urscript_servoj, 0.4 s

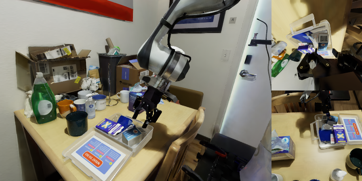R joints -4 6 11 -151 66 159 -135, 447 72 122, 20 38 -91, -97 22 -12, 70. Camera 127 490 451, 61 -73 -32, -76 -65 5
servoj([-0.0735, 0.1058, 0.1921, -2.6275, 1.1604, 2.7818, -2.3626])
rq_move(56)

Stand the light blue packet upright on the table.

servoj([-0.0573, 0.2459, 0.2160, -2.5556, 1.3085, 2.8399, -2.5103])
